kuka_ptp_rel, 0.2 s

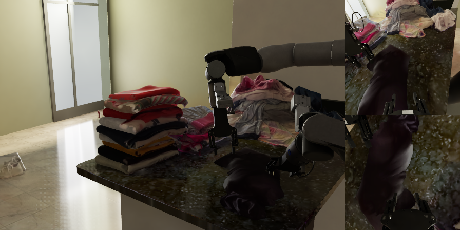R joints 83 19 -92 -62 25 27 78, 467 -9 57, -19 31 -93, 97 22 -12, 48. L joints 14 55 5 -126 -13 22 -60, 297 108 52, 17 -74 -65, -99 -11 -13, 48. Camera 372 1028 443, 24 -94 -26, -97 -25 0

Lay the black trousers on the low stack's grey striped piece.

R: PTP_REL {A1 0.17, A2 -0.39, A3 -3.61, A4 0.75, A5 3.44, A6 -1.71, A7 -2.87}
R: GRIP(47.3)
L: PTP_REL {A1 -0.05, A2 -0.89, A3 2.04, A4 1.81, A5 1.51, A6 -1.82, A7 0.81}
L: GRIP(47.3)
